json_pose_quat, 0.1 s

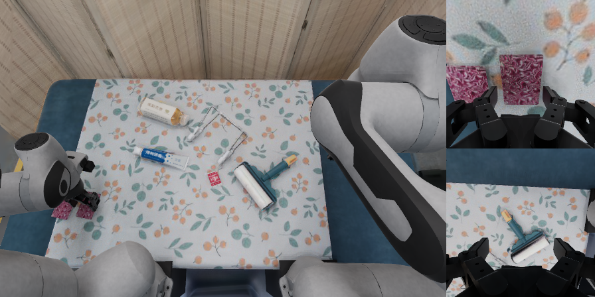R 329 -250 312, 0 1 -100, -100 0 0, 85. L 232 461 26, -27 6 -96, -21 -98 0, 61. Camera 66 3 884, 39 0 -92, -1 -100 -1
{"right": {"position": [0.329, -0.250, 0.312], "rotation": [0.003, -0.708, 0.706, 0.006], "gripper": 0.085}, "left": {"position": [0.232, 0.461, 0.026], "rotation": [0.016, -0.985, 0.103, 0.138], "gripper": 0.061}}

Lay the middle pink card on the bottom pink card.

{"left": {"position": [0.232, 0.459, 0.026], "rotation": [0.018, -0.985, 0.102, 0.137], "gripper": 0.062}}
